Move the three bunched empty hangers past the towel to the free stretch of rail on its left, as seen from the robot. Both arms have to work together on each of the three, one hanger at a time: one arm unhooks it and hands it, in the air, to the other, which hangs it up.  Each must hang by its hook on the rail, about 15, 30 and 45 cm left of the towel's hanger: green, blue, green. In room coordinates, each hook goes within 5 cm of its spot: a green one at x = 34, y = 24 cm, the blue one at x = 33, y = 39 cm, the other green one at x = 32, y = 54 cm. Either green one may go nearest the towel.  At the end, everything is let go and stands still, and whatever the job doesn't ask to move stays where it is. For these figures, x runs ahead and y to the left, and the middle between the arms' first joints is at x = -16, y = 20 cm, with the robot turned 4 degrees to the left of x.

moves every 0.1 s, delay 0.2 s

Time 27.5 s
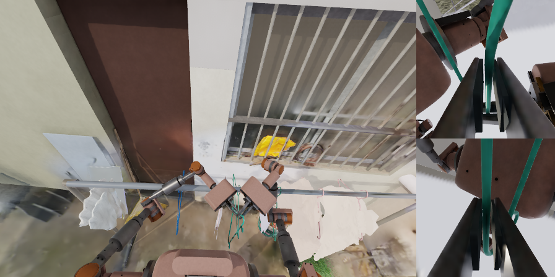C544 R539677317429516432569532435007e601741343 L541694327560492420575470559007e426724352

R499500501501500501517 L500500499500500500494
R499500501501500501517 L501499499500500500494
R500500501500500500507
hold
hold
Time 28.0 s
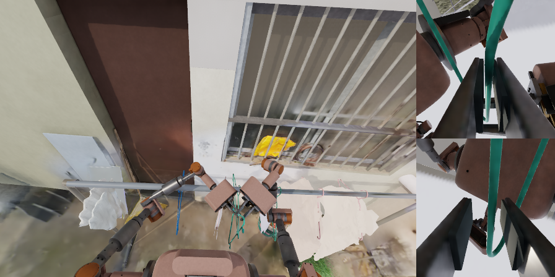C544 R539677317429516432569533436023e600741343 L541694326560492420575470559007e426725352

hold
R503496502500500500524 L495495499
R506493505500500500524 L491489498
R508491506500500500507 L488486498
R508490506e495490505 L488486498
R505494504e494494503 L493492499
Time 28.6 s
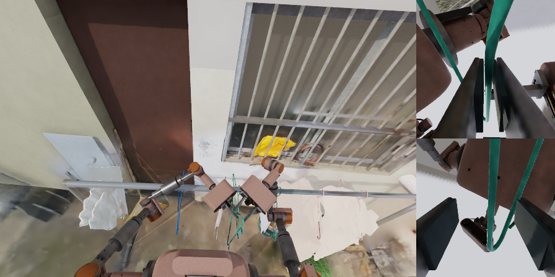C544 R540674319429516432569532435047e600740343 L539691324559492420575471559007e425724352

R502497501 L498497500
hold
hold
L494501503e495503500
L478505512499499499494e483509500
L456509523497499498494e464517499
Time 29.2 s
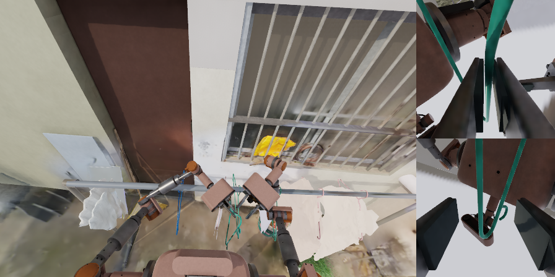C544 R542673320429515432569533435047e600738344 L537689324560492420575471559007e421724353

L435515531496498497494e447523496
L417520533496497496494e433527490
L402524529497497497494e423527483
L392526521498497498494e416524475
L389527510500497498494e414519467
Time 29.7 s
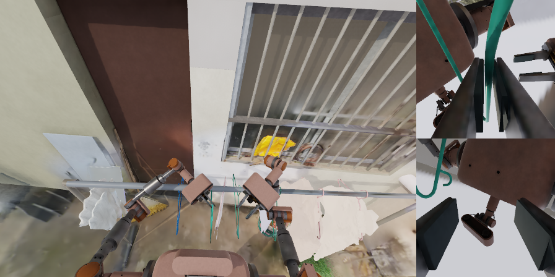C544 R542673320429515432569533435047e600738344 L507695337561486422573470562007e399733350

L390525498501497499494e415512460
L396522487502498501494e420504455
L406518479503499502494e429496454
L420513475504500503494e440491457
L435509475503500504494e452488462
